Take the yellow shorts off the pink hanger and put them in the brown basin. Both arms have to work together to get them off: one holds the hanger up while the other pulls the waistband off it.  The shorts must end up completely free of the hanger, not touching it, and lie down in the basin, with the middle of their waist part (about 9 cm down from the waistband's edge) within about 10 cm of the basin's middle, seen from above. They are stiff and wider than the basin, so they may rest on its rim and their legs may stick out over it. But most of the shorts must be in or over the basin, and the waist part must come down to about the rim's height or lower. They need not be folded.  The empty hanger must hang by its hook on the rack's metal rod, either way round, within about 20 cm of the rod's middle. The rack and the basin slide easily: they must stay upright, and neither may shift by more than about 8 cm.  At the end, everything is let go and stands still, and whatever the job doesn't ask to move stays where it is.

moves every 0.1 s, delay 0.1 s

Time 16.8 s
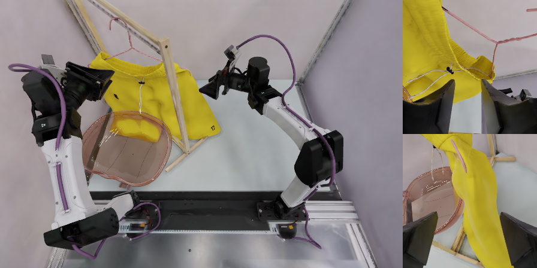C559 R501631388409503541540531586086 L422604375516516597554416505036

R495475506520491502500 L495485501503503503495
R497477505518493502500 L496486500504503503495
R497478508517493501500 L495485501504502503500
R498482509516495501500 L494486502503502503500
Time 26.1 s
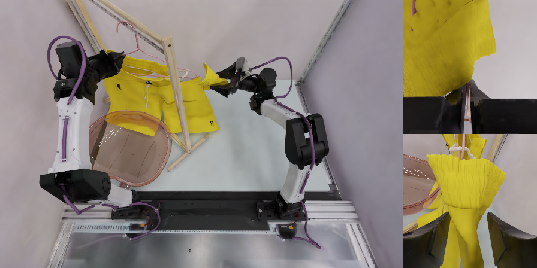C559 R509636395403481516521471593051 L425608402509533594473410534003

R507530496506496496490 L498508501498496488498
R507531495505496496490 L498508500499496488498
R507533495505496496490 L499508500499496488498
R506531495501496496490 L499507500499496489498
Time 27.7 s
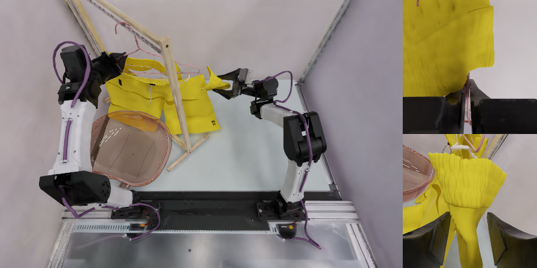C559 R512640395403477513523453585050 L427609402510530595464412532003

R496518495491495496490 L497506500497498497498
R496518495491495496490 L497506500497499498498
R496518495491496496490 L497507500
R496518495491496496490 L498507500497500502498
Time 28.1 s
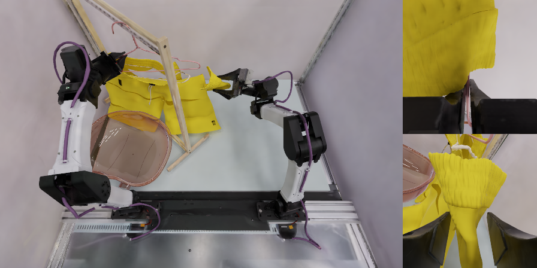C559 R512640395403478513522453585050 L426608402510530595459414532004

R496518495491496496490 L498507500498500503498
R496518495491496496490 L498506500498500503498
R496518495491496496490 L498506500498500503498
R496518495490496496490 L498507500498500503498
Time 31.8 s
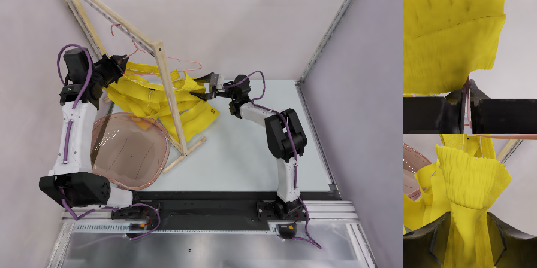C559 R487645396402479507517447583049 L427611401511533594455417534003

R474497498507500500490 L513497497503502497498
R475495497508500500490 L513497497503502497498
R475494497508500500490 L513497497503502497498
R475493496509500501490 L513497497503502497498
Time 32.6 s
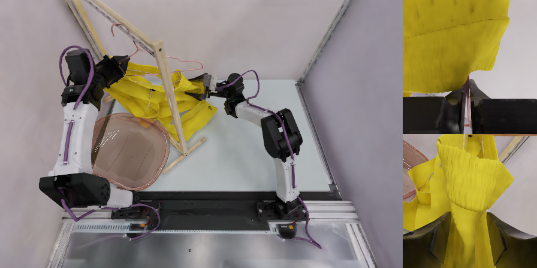C559 R481646397402481507517445582049 L428612401511533594453418534003

R483494495507500501490 L512496497502502498498
R483494495507499501490 L511496496502502498498
R484494494507499501490 L510496497502503498498
R485494494507499501490 L509496497502503498498
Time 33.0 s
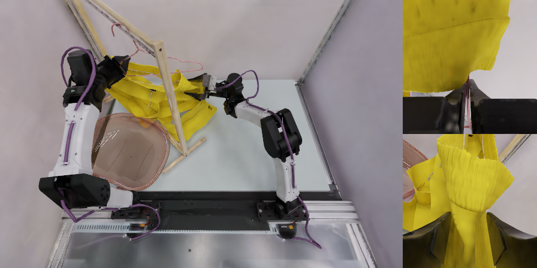C559 R481646397402481508517444581049 L428612401509532594452418533003

R488494494506499501490 L508496497501504498498
R490493493505499501490 L509497498501504499498
R492493493504498501490 L509497498501505499498
R494492492504498501490 L509497498501505499498
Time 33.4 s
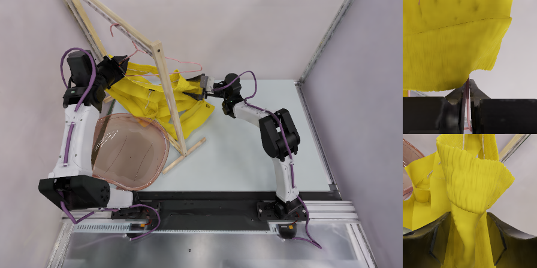C559 R479647398402482509518442579049 L427612401508532595452418531003

R494492492503497501490 L509497498501505499498
R497492493501498502490 L506496499501503499498
R505493500497499502490 L501495500
R508495503495500501490 L500494500
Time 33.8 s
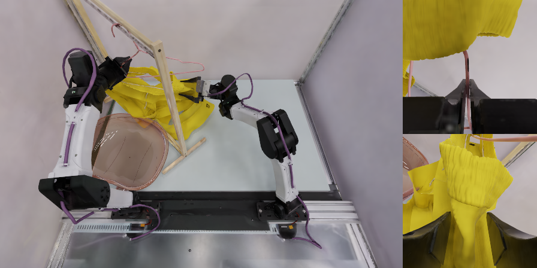C559 R475646395402481505516436575049 L430612401512533594451420535003

R508496503495500501490 L499494501503500502498
R508497503495500501490 L499494501503500502498
R507497503496500501490 L499495501503500502498
R506498503 L499494501503500502498
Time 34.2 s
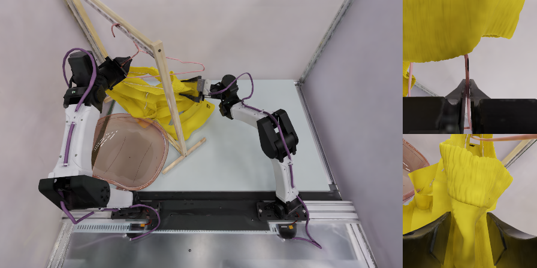C559 R476645395402480505516438577049 L430613400513533594451420535003

R503497502 L499495501502500502498
R502497501 L499495501
R501497501 L499495501
R501497501 L499495501
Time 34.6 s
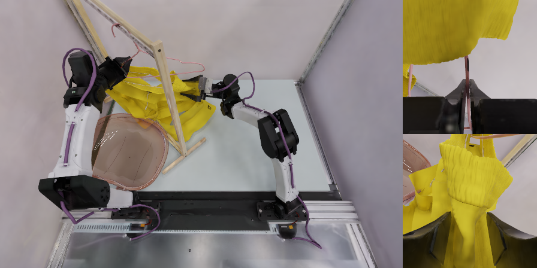C559 R477645395402480505516440579049 L430612400513533594452420535003

R501497501 L499495501
R501498501 L499495501
R501498501 L499495500
R501498501 L499495501
R500498501 L499496500
R501498501 L499496500
R501498501 L499496500
R500498501 L499496500
R500498501 L499496500
R500498501 L499496500
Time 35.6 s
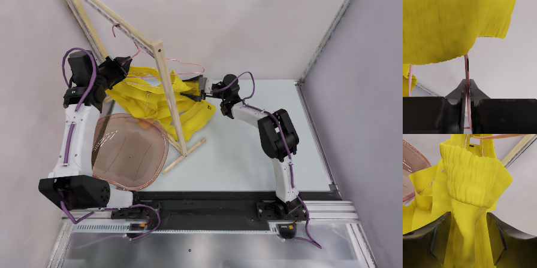C559 R477645395402480505516440579049 L430612401513533594453419535003

R500498501 L500496500
R500498501 L500496500
L500497500
L500498500
hold
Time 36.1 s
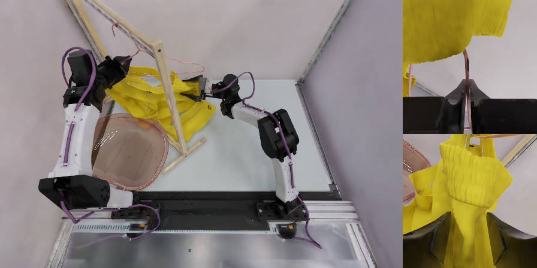C559 R477645395402480505516440578049 L430612401513532594453419534003

hold
R495500502504502499490 L502499494501498499498
R490501504508503498490 L504498488501498500498
R486502506512504497490 L506498483501497501498
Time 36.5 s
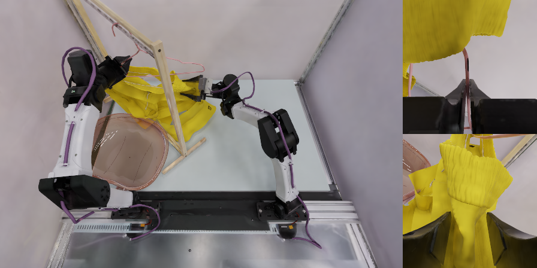C559 R477645395402481505516438577049 L430612401512532594453419534003

R481503506514504496490 L508498477501497501498
R478504507514504496490 L508499475501497502498
R478507509514505496490 L508503475499497501498
R482510511515507495490 L503507480498495503498
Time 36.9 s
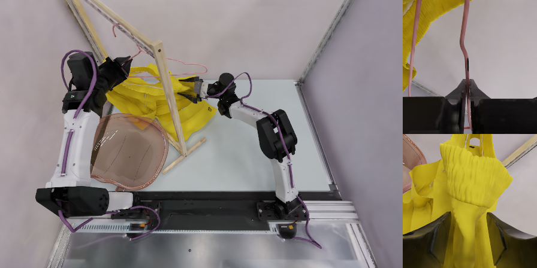C559 R473645395401483503515428568049 L433608395510529595454417531003

R487513513516509495490 L499508483498493505498
R492516516518511495490 L492508486497491508498
R497520517519513494490 L488508488497489510498
R499523519519515493490 L484506489498488512498
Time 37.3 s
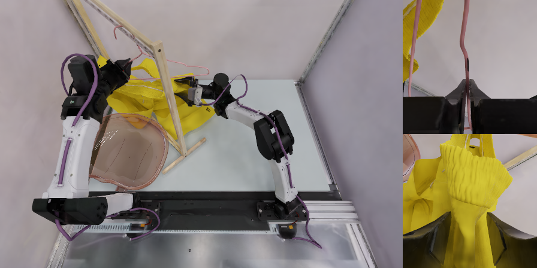C559 R469645395401485503514416553049 L433607391504530595455415528003

R502526519517516493490 L482503489498486513498
R502525516511513493490 L485501491499489511498
R502525513507512493490 L487500490499490510498
R501525511504512492490 L489498490499491509498
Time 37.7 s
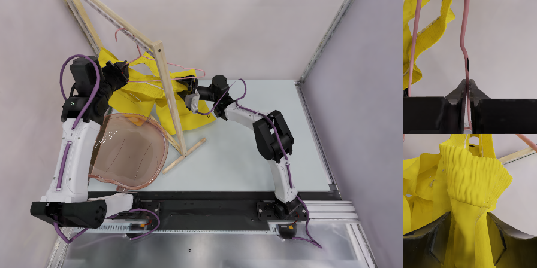C559 R469646399401487511516407532049 L429608389492531595460412525003

R501525510503511492490 L490496489499492508498
R501525509502511492490 L490494488500491508498
R502525508501512491490 L489492488500491509498
R503524508501512491490 L490492487500491509498
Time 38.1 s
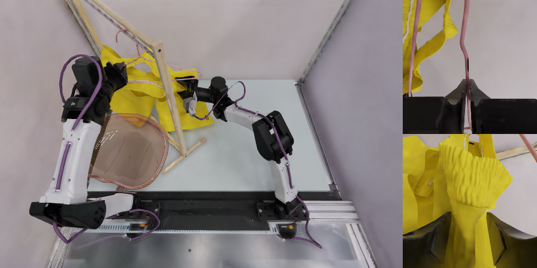C559 R469648400402488517515403521049 L427608388483532593464410524003

R502523507498510493490 L492493489500493507498
R502521506496507494490 L494495491500495505498
R502520505494505495490 L495496492500497503498
R502520504493504495490 L497496493500498503498
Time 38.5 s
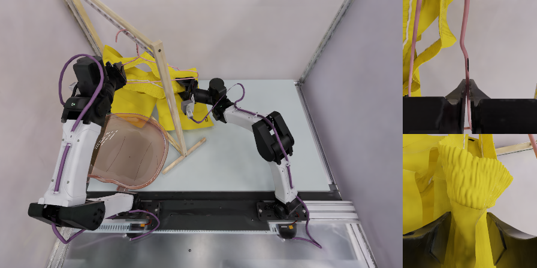C559 R469649401403490522513402515049 L425607387476531592467408522003

R502519504493504496490 L498496493
R503519504493504496490 L499496494
R503519504492504496490 L500497494
R502518503493502496490 L500497496
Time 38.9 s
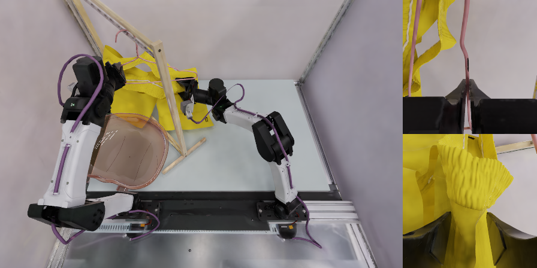C559 R469649401403491524513402515049 L425607386474531592468408522003

R501517503493501497490 L500499498
R501516502494500497490
R500516501494500498490
R500515501495499498490
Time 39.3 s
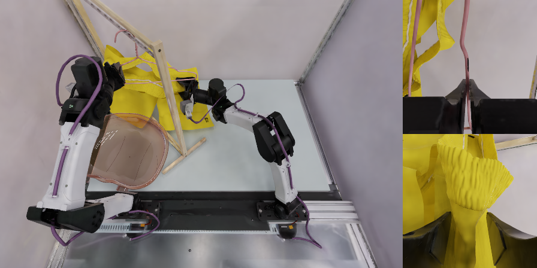C559 R470649402404492526513402515049 L424606385473530592469407521003

R499515500495499498490
R499514500495499498490
R498514499495499498490
R499514499495499498490
R499513500495499498490
R499513500495499498490
R499513500495499498490
R499513500496499498490
R499512500496499498490
R499513499496499498490
R498512499496499498490
R498512499496499498490
R499513500496499498490
R499512500496499498490
R499512500496499498490
R498512499496499498490
R498516499497493493490 L498501500
R498519499499486489490 L497501499500499499498
R498521498500483486490 L490501505
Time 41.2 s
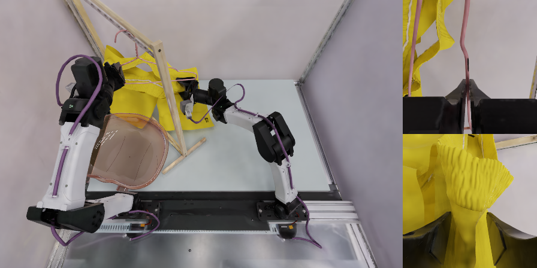C559 R470649402403493525511402516048 L424606385473530592469407521003

R498523498501482486490 L484501511500498499498
R497521496502486490490 L475501522
R495517493502489494490 L468499531501497499498
R494511493503492497490 L468497531502497499498
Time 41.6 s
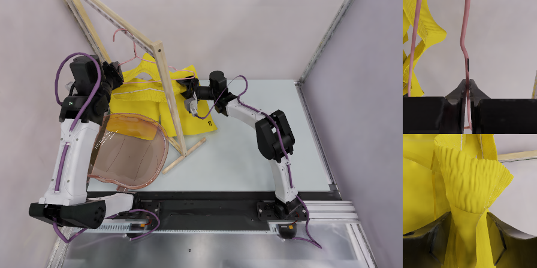C559 R471653403401504514498402519048 L421607388473531591468408522003

R495506495504494498490 L468496530502497500498
R495505495503494499490 L468495529502497501498
R495505494503494499490 L467494527501497502498
R495505494503495499490 L465495529501496503498
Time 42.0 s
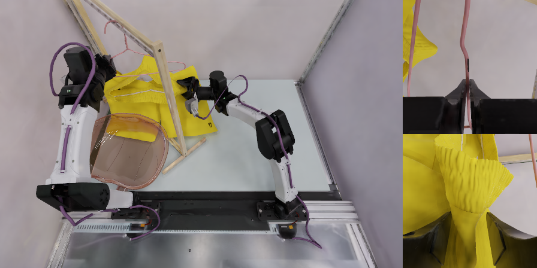C559 R471654403401506513497402518048 L412608398470532590466408521003

R495505494502496499490 L464494529501495504498
R495504494502496500490 L465495527501495504498
R495504494501496500490 L474495517501496503498
R495503494501497500490 L483495507502498502498
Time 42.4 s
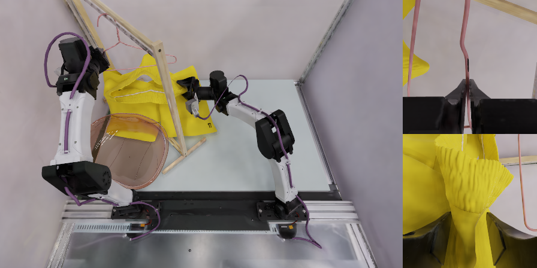C559 R471654403401506512496401517048 L403608408465532588466408520003

R495503494501497500490 L491495500501499502540
R495503494501497500490 L492495499501499502540
R496503495501497500490 L492495499501499502535
R496503495501497500490 L492495499501499502505
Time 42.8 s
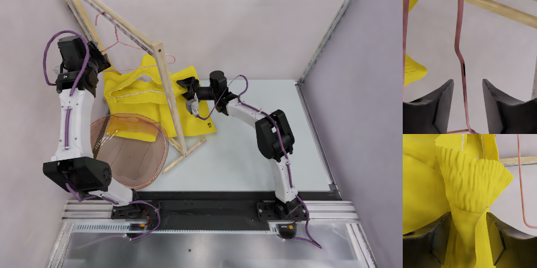C559 R471654403401506511496401516048 L402608409465532588467408520041

R496503495 L493495499
R496503496 L496496500
R497503496 L499497500
R497503497 L500498501
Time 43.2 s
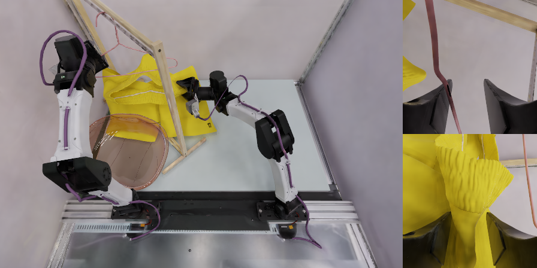C559 R471654402401506510495401515048 L399607408463531588468407519043

R497503497 L506494488
R497503497 L512491474
R497503497 L513491472
R497502497 L520498463500502500500
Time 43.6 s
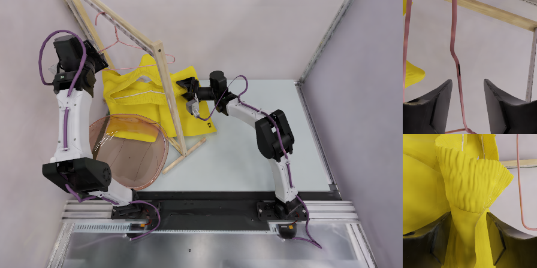C559 R471654402401506510495401514048 L400605407463529588469407518043

R497502497 L523511461499504501500
R497502497 L527533467497507503500
R497503497 L528542475498510505500
R497502497 L525541484499512506500
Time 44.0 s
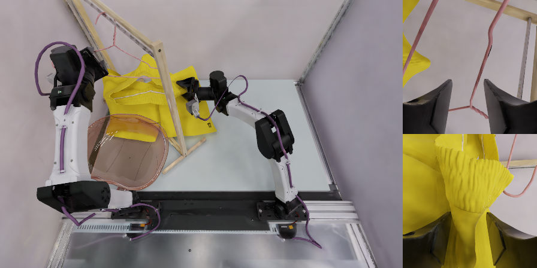C559 R471654402401506510495401514048 L404606395465528589471406517043

R497502497 L526540488501514506500
R497502498 L528537489502515506500
R497502498 L528537488503515507500
R497502498 L529536487504516507500
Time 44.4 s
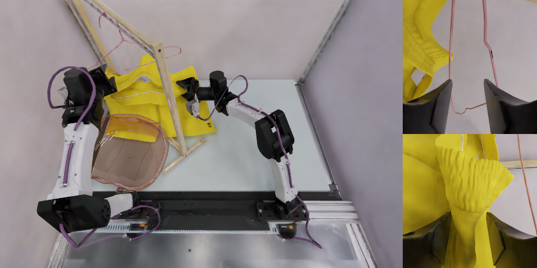C559 R471654402401506510495401514048 L409620391473528592478405522043

R497502498 L530536486505516507500
R497502498 L530536487504517507500
R497502498 L531537486504517507500
R497502498 L531537486504517507500
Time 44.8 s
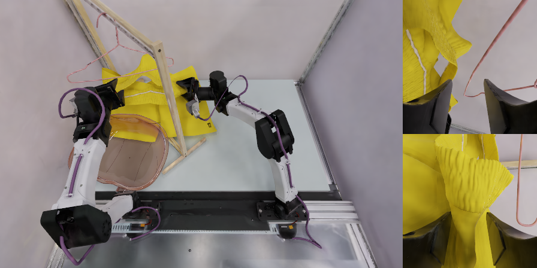C559 R471654402401506509495401514048 L415631387483525595486404522043

R497502498 L530538486504516507500
R497502498 L529541487503515506500
R497502498 L528540489503514505500
R497502498 L526539490503512504500
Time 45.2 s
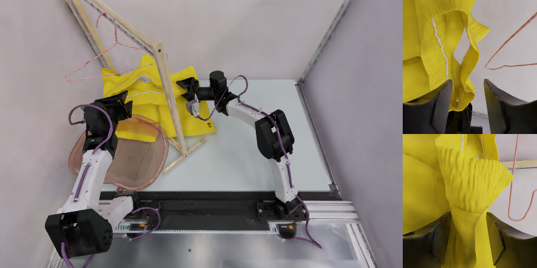C559 R471654402401506509495401514048 L421643383493522597495403522043

R497502498 L521528492503509503500
R497502498 L518523494503507502500
R497502498 L515519496503505501500
R497502498 L514522496502504501500
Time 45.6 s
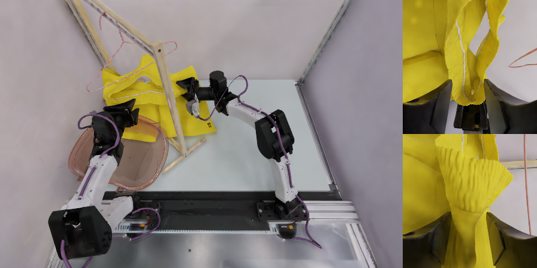C559 R471654402401506509495401514048 L425651382499521598499402521043

R497502498 L513525496500503500500
R497502498 L511524496
R497502498 L509523497
R497502498 L507523497
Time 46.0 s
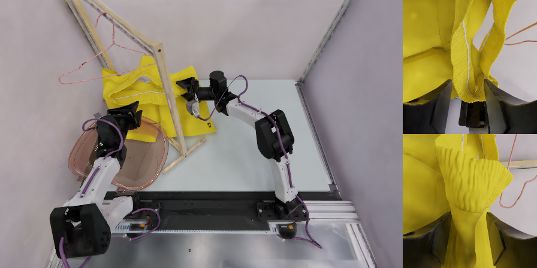C559 R471654402401506509495401514048 L428654382501518598500402518043

R497502498 L507523497
R497502498 L507524496
R497502498 L507523496
R497502498 L506520496
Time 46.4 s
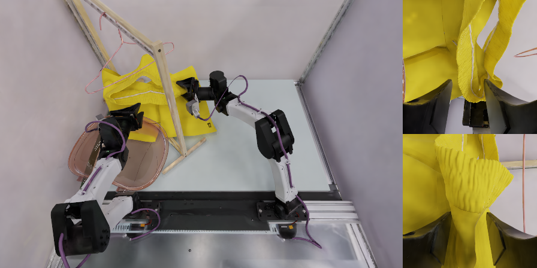C559 R471654402401506509495401514048 L428657382502518598500402518043

R497502498 L505517496
R497502498 L504515496
R497502498 L504516496
R497502498 L505517496497501499500
